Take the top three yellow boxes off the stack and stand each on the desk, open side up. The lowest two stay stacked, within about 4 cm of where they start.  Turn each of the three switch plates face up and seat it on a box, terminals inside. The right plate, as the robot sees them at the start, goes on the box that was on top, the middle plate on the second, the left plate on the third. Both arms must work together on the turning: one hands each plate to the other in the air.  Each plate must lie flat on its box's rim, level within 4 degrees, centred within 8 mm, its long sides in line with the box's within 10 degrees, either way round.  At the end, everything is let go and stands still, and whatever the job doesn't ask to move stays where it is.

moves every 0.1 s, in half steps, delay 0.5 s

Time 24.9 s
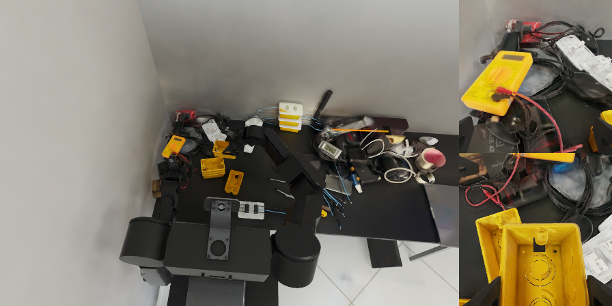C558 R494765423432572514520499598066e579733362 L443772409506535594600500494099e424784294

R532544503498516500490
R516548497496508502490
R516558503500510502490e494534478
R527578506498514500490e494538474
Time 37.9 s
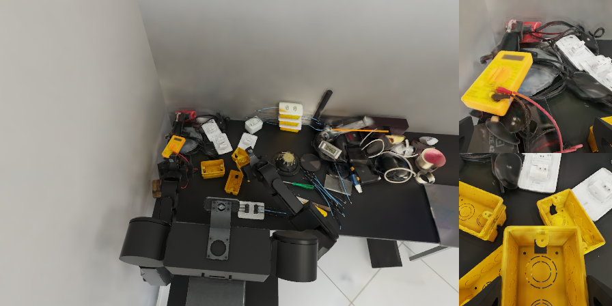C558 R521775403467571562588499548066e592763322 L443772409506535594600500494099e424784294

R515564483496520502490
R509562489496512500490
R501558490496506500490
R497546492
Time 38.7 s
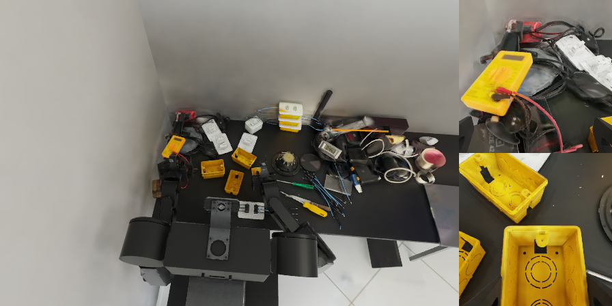C558 R536791397490571570599499515066e589771307 L443772409506535594600500494099e424784294

R489516493
R489514493
R489514493
R494512494496498500525
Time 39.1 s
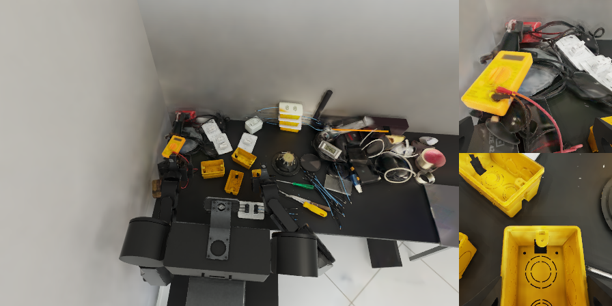C558 R536794397491571570599499514066e588771305 L443772409506535594600500494099e424784294

R498506496498500500525
R500502498500500500519e494506494
hold
hold
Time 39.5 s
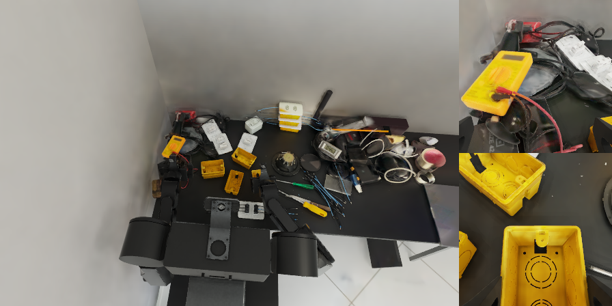C558 R535795397491571569599500514066e588772305 L443772409506535594600500494099e424784294

R504498502
R502498502
R504492502
R502486498
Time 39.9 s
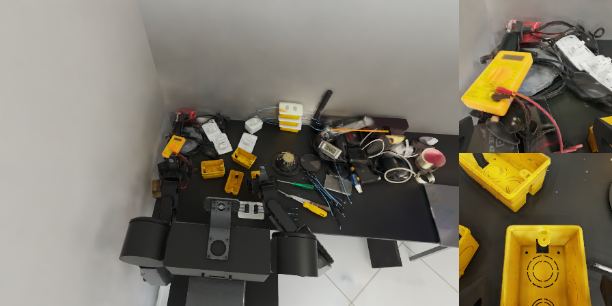C558 R534796396490572569599500515089e587772304 L443772409506535594600500494099e424784294

R500472498
R498456498502502502500
R490448523500508502477
R482444550500512502477
R468450575502512504488
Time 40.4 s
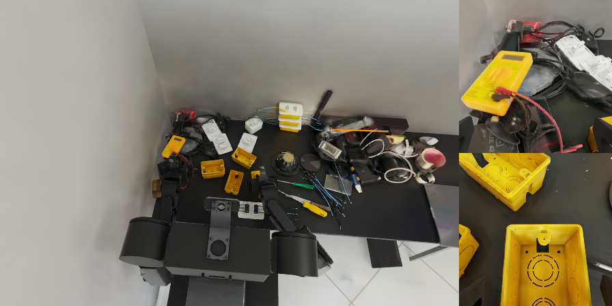C558 R535796396490572568599500514089e586772304 L443772409506535594600500494099e424784294

R472476574498514502500
R478492572494516500500
R484496545494508500500
R482492546496508500500
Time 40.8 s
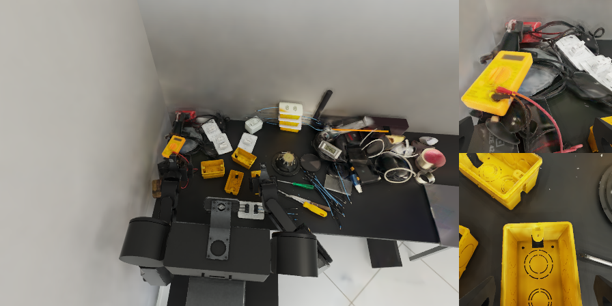C558 R535791397494574567600500509071e585772307 L443772409506535594600500494099e424784294

R483492558494514498500
R472488574494516498500
R474484552498508500500
R482492548496508500500
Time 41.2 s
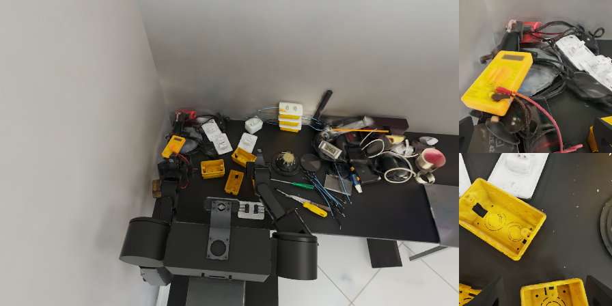C558 R531785411499575566600502499065e575772322 L443772409506535594600500494099e424784294

R486498555492514499500
R476490574492516499500
R476480554498508502500
R488494549496510500500
